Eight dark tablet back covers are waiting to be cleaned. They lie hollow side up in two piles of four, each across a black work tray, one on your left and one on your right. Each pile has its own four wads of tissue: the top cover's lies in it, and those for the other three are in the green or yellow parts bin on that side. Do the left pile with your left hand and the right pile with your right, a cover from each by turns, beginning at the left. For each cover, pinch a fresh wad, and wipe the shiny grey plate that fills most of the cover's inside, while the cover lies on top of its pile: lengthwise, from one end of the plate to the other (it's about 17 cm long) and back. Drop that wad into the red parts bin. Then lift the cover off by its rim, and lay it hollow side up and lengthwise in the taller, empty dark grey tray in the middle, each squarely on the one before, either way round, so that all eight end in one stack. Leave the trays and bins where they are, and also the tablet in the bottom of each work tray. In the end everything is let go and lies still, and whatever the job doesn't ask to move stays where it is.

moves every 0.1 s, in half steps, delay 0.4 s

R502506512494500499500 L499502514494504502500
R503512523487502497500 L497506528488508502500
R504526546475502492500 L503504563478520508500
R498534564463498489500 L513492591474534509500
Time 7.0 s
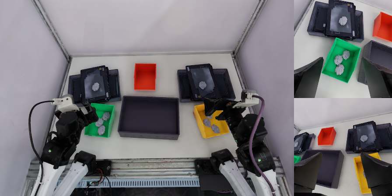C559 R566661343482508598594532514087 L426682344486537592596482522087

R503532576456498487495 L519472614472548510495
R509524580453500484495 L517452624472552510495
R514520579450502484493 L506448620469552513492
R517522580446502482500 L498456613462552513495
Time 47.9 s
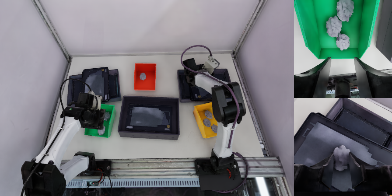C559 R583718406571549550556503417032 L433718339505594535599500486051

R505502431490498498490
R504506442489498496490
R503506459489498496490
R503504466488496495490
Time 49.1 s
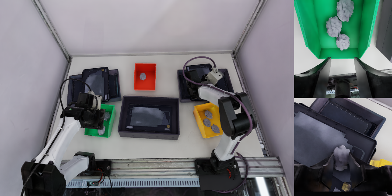C559 R583719393570548552556507418032 L433718339505593535599500486051

R504504492493498498490
R502504496
R502504496
R503504497
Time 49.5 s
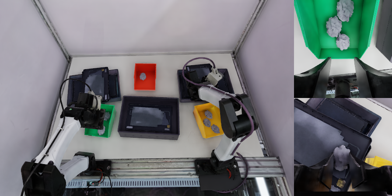C559 R583719390571550550557502418032 L433718339505593535599500486051

R501490507
R498478517499500496490
R492448540502498493490
R484420565508496491490
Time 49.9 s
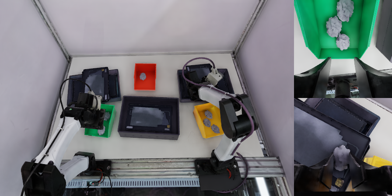C559 R583719390571550550557501418032 L433718339505593535599500486051

R461400597519488492490
R440386622532480497490
R411390628535464502490
R392398630536452506490
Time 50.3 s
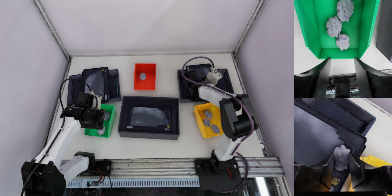C559 R584717389572552547559491420032 L432718339505593535599500486051

R367404628536438512490
R346402627537428516490
R325396624535418518490
R309388621534410519490
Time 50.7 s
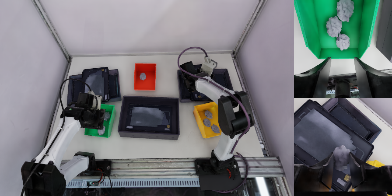C559 R575708399565550557570488430032 L432718339505593535599500486051

R303384619531406519490
R300380613529404520490
R304376608529404520490
R304374602528404521490
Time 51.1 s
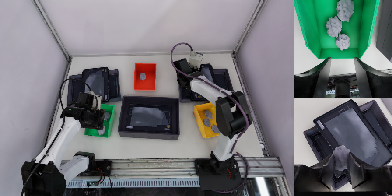C559 R555705408539553575591490461032 L432718339505593535599500486051

R315380603532414523490
R325390603533424522490
R343432601533442522490
R356466598532458520490
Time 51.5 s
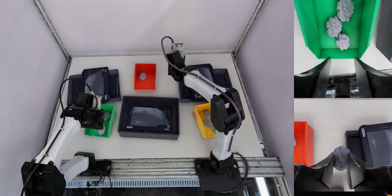C559 R531698418500556583600494505032 L432718339505593535599500486051

R376502582528472518490
R392520571524482517490
R415500557525490518490
R429470559531494521490
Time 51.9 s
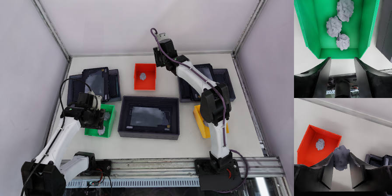C559 R510696430472554579594498535032 L432718339505593535599500486051

R446428557536498525522
R454398561539500528522
R458388563541500528520
R458388563541500528500
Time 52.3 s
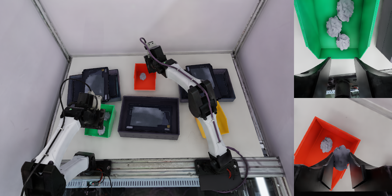C559 R501716431469563571590496543032 L432718339505593535599500486051

R460396559539500528500
R459398557537502526500
R462402555537502526500
R469420547532502523500
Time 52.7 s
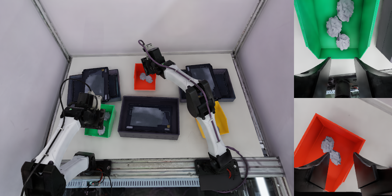C559 R500716431468562572590496543052 L432718339505593535599500486051

R477446535522502518500
R483462524517502514500
R485470520515500511500
R489478515510500510500
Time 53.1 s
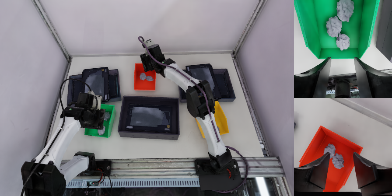C559 R497708436465553577590498543052 L432718339505593535599500486051

R494488508507500505500
R497496503
hold
R500506497
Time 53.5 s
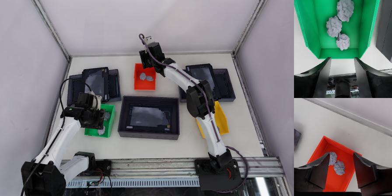C559 R496704438463547580591499542052 L432718339505593535599500486051

R502508496
R502508496
R503508497
R503508497
